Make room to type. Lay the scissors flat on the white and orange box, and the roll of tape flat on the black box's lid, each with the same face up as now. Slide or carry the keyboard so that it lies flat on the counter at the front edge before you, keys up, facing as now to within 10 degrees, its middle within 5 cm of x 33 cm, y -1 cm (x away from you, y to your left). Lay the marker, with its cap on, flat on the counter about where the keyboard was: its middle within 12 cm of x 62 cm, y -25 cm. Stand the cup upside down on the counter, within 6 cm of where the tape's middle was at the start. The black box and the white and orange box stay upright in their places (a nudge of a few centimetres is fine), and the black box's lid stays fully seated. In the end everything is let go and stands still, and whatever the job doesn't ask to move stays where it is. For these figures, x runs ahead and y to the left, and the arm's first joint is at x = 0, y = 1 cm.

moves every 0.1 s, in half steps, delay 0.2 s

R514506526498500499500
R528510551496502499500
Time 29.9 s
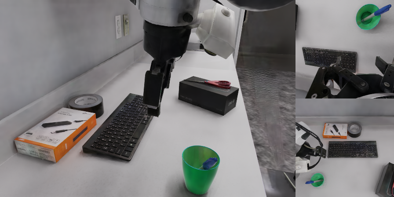C525 R505550352495596527472525407082e619449303

R537514569494502500500
R533512563493500502500
R531512556496500501494
R531512560496500501494
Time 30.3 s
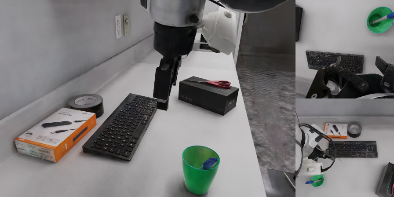C525 R512552363496597524471522407082e619449305

R531512560494500500493
R531514562494500500500
R531512562496500501500
R529512560496500501500
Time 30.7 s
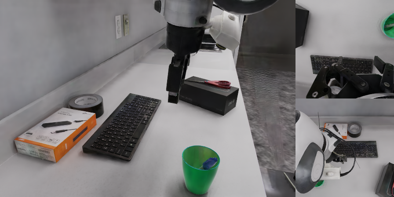C525 R519555376497598520471518406074e619449307

R531512560494502500496
R531512562494502500500
R529512561494500500494
R529512561
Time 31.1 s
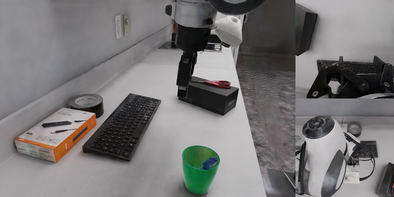C525 R526558389497599517469515406070e617450310

R531510562496500501500
R531512562494502498500
R531512562494502500495
R529512561494500500495
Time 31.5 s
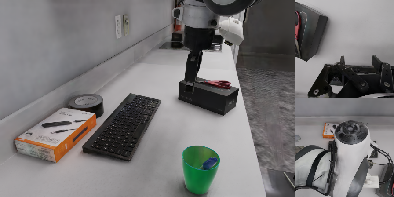C525 R533560401498599513469512406068e613450315

R531512562494500500494
R531512562
R531510562494500498500
R531510560494500500500
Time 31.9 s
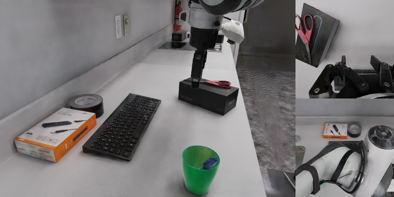C525 R540563414499600510468509406061e608452320

R531510562494502500500
R531512562494502500500
R531512562494500500494
R530510564494500500494
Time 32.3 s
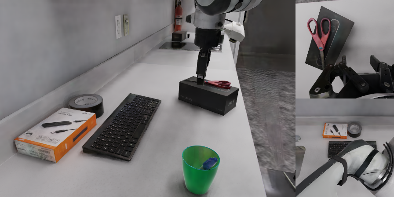C525 R547566426500600506467505406061e602454327

R518506538498500499495
R514506531498500499500
R513504530497500501500
R523506542
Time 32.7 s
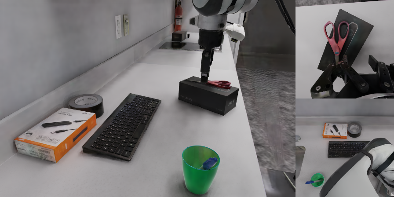C525 R551568435500600504467503406054e597458333

R514504526496500499500
R503502514
R503500514
R511502521497502501500
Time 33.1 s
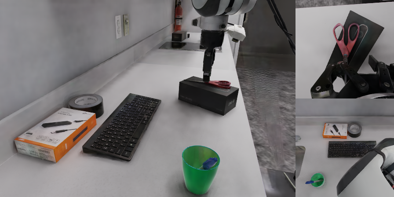C525 R554569441500600502467502406054e595460337

R510504519
R505500515
R504500512
R506502513
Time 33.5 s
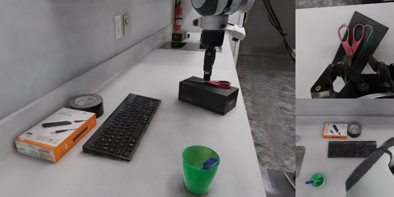C525 R556570445500600501466501406054e594461339

R507502515
R505502510
hold
hold
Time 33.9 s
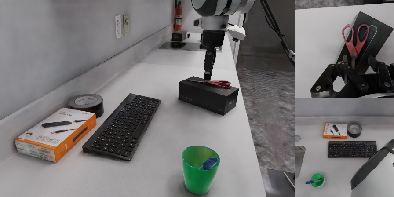C525 R558570447500600501466501406054e594462340

hold
hold
hold
hold
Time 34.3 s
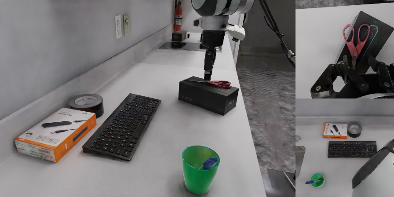C525 R558570447500600501466500406054e593463341

R502504501498502499500
R503510503
R502514507
R502516507500502500500
R500512506
R501512504
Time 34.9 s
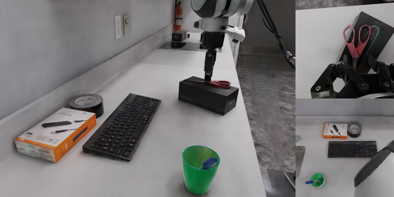C525 R558572448500600499465499406054e593463342

R499514504502502501500
R499514504
R499516502
R499516502
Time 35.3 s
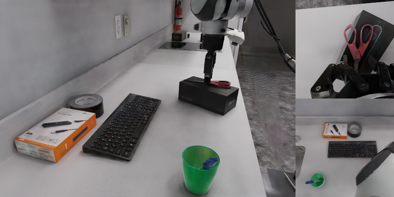C525 R558575448500600500464500407054e592464342

R499512502
R499512502
R500512500
R498512499
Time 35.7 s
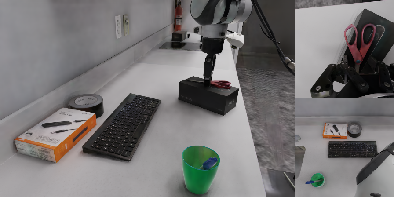C525 R558577448500600500464500407054e591465343

R500500500
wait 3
R500498500
R500494500
R500496500500500500460
R501498498500500500460
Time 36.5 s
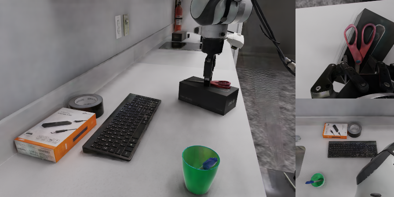C525 R558577448500600500464500407054e592465343

R501500498498500499460
R500500500500500500460
R501502498500500500468
R500502500500500500471
